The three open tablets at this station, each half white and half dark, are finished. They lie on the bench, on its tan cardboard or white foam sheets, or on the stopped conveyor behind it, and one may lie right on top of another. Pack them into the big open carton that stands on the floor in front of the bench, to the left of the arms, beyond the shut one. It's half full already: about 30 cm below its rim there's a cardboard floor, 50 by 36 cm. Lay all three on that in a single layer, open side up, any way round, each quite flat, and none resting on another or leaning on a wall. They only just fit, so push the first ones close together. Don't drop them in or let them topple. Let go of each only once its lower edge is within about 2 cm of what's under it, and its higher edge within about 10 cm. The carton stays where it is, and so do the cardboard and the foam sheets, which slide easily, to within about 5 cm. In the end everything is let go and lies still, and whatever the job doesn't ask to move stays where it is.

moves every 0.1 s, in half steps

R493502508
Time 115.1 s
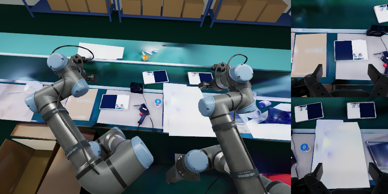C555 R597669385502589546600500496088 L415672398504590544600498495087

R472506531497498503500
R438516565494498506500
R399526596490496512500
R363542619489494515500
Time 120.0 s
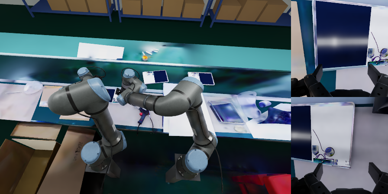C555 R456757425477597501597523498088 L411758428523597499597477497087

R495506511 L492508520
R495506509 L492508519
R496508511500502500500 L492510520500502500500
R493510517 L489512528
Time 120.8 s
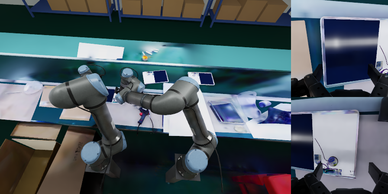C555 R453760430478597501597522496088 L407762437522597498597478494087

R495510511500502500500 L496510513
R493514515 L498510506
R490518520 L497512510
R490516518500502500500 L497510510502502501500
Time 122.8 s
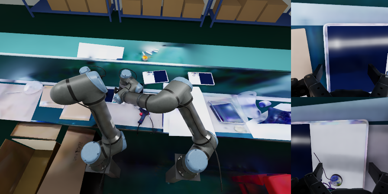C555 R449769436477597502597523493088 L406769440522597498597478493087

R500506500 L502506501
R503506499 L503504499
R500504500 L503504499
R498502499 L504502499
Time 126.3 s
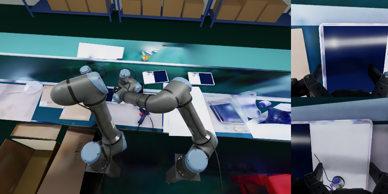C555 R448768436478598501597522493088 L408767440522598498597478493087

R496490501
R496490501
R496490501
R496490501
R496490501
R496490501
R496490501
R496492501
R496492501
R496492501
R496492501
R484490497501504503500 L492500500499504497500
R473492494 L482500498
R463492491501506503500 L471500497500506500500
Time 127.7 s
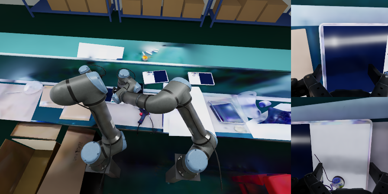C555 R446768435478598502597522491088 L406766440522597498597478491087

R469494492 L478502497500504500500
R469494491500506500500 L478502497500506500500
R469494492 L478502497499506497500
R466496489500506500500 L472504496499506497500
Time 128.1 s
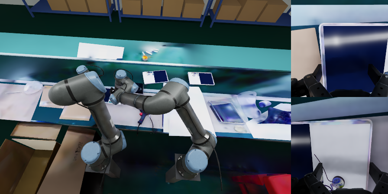C555 R441767434479598502597522488088 L401766439522598497597478487087

R469496492 L478504497499506497500
R469496491501506503500 L478504497
R469496492501506503500 L476502497500506500500
R464496489501506503500 L472502496500506500500
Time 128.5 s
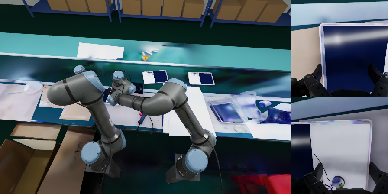C555 R436767432478598503596522484088 L396766439522598497596478484087

R469498492 L478502497498506499500
R469496491500504500500 L478502497498504499500
R469496491500506500500 L476504497498506499500
R466496489502508501500 L472504496500506500500
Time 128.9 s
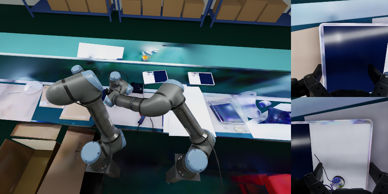C555 R430768430479598504596522481088 L391766439521598496596478481087

R471496493 L478504497
R482504497 L488510498
R492510500 L498516499
R496510501 L503516499
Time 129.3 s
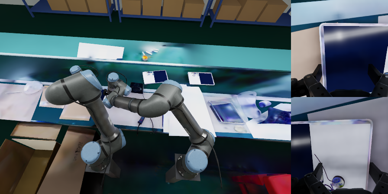C555 R428769429479598505595522480088 L389768439521598496596478480087

R497504501 L503510497
R500498500 L499504497
R504496499 L494504500
R509496499 L491502501
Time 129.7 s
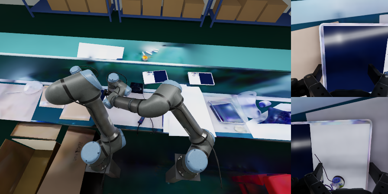C555 R428770429478598505595522480088 L388768438522598495595478480087

R511494497 L489500503
R511482499 L491488501
R508470500 L491478501
R506462502 L493468502
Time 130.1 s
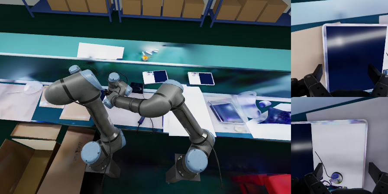C555 R429767428478598505595522480088 L387766439522597495595478480087

R506462502 L493466502
R503468503 L496472501
R503468503 L496472501
R503466503 L496472501
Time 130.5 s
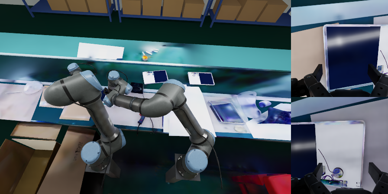C555 R430762428479598505595522480088 L387761439522597495595478480087

R504460501 L493466502
R504460501 L493466502
R504468501 L493472502
R501480503 L496484501
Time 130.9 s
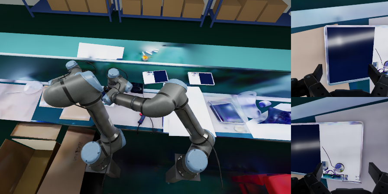C555 R430757428478598505595522480088 L387756439522597495595478480087

R501490503 L496494501
R501494503
R503496503
R503496503
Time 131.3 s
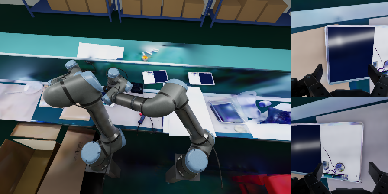C555 R430756428478597505595522480088 L386755439522598495595478480087

R501496503
hold
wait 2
R512486523
R548456582501494498500
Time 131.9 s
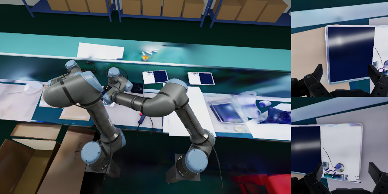C555 R431755429478597505595522480088 L386755439522598495595478480087

R604416652499486496500
R655386697499480496500
R687378694499480496500
R683390659499484497500
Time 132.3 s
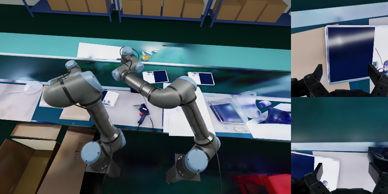C555 R455736460480598503597520490088 L386755439522598495595478480087

R636426601499490497500
R565468545
R516498509
R500508500
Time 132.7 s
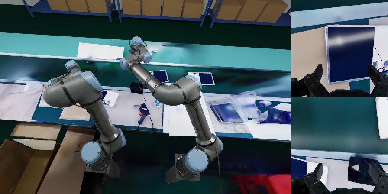C555 R472726473480598502598520494088 L386755439522598495595478480087

R500508500
R500506500
R500506500
R500504500
R500504500
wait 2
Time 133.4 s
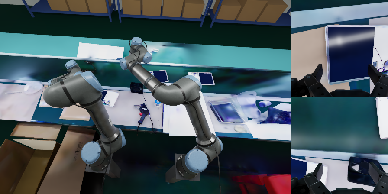C555 R472727473481598502598519494088 L386755439522598495595478480087

R515508511500498500500
R558526541500494500500
R619550581500490500500
R681572611500486500500
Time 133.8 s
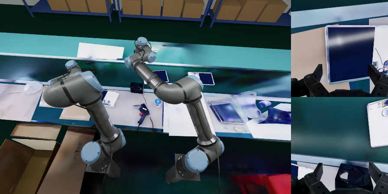C555 R485733482481598501598519498088 L386755439522598495595478480087

R725588620497484501500
R754596614499482504500
R759596597499482504500
R741590573501484504500
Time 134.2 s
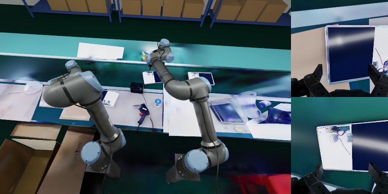C555 R530750501479598498597521509088 L386755439522598495595478480087

R698572551501488504500
R630548528501492504500
R559520512
R514504502
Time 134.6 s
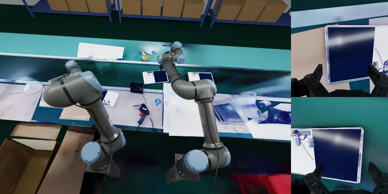C555 R552758506477597497596523514088 L386755439522598495595478480087

hold
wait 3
L530504518500502508500
L597508553501502525500
L663508582507500540500
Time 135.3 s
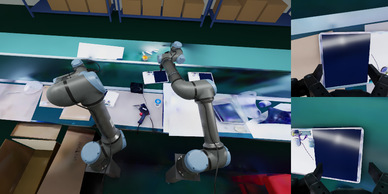C555 R552757506477597497596523514088 L396756445512599496597487479087

L660504571512498537500
L592502535509498519500
L527502508
hold
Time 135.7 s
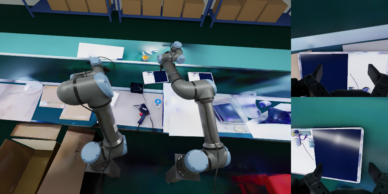C555 R552757506477597497596523514088 L411756451500600500598500480087

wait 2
L502510507
L503518516
L505522525
L507522525
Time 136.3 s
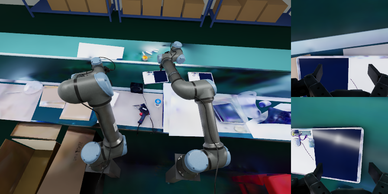C555 R552757506477597497596523514088 L412759454500600500598500480087

L507520525
L507522523
L507522525
L507522525
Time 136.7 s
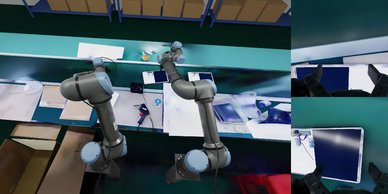C555 R552757506477597497596523514088 L413763458500600500598500480087

L507522525
L507520523
L505526516
L504528508
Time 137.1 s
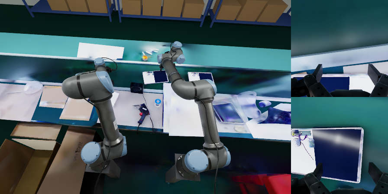C555 R552757506477597497596523514088 L414767462500600500598500480087

L502524501
L503524499
L502528501
L503526499
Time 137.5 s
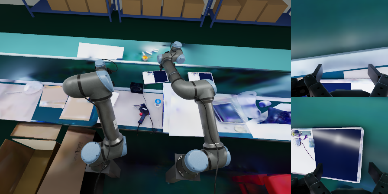C555 R552757506477597497596523514088 L414771462500600500598500480087

L500514487
L497502476
L496500474
L496498474500502500500
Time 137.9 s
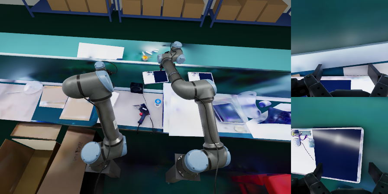C555 R552757506477597497596523514088 L413773458500600500598500480087

L496498472500504500500
L497498468500506500500
L497498468500508500500
L498498466500508500500
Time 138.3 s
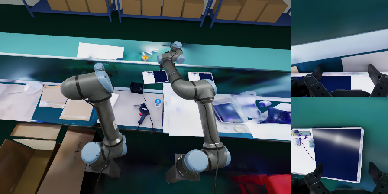C555 R552757506477597497596523514088 L413773453500600499597499476087

L496498465500508500500
L496498465502506501500
L496498472502506501500
L496498472
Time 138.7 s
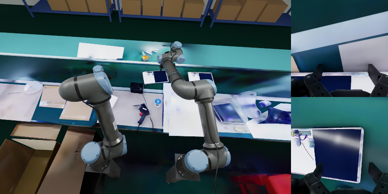C555 R552757506477597497596523514088 L412773447500600500596500472087

L494498471
L491498468500502500500
L491498468
L491498468
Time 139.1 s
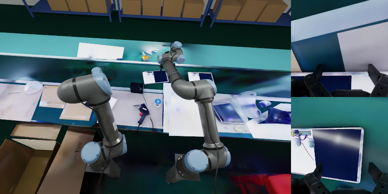C555 R552757506477597497596523514088 L411773441500600500596500471087

L492500466
L491500468500502500500
L492500472
L492498472
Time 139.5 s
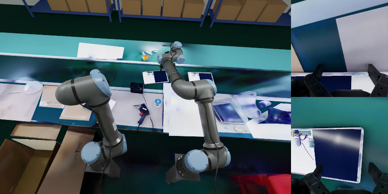C555 R552757506477597497596523514088 L409773436501600500595499470087

L491498470
L489498467
L489498469
L491498470
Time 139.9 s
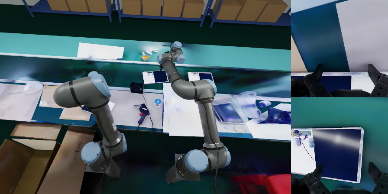C555 R552757506477597497596523514088 L408773430501600500595499470087

L491498468
L489500467
L490500472
L490500472
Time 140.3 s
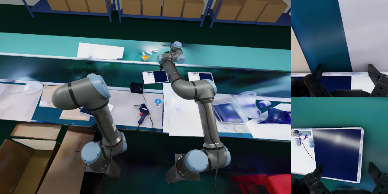C555 R552757506477597497596523514088 L406773425501600500595499470087

L492498470
L489498467
L491498468
L489500467
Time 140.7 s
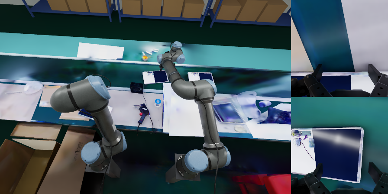C555 R552757506477597497596523514088 L404772419501600500595499470087

L491500468
L489500467
L491498474
L490498472
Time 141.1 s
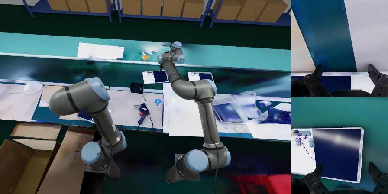C555 R552757506477597497596523514088 L403773414501600500595499470087

L490498472
L489500467
L489500467
L489500467
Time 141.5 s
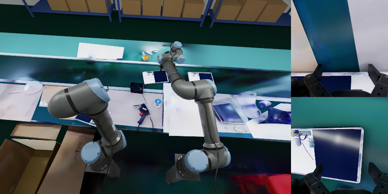C555 R552757506477597497596523514088 L401773409501600500595499470087

L489498467
L491498468
L492498472
L492500472
